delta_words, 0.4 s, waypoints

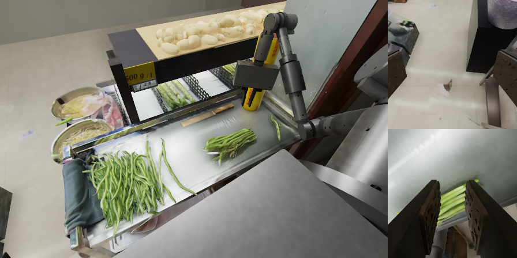R 219 507 595, -9 98 -16, 99 7 -10, 20. L -606 676 51, -45 61 66, 83 2 55, 78. Base. Head -32 49. Camera 661, 0 75 66, 100 0 0

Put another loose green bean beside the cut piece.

R left 193 down 47 near 69 tipnear 5 cw 3 tipright 1 open 1 L tipaway 0 B500500500
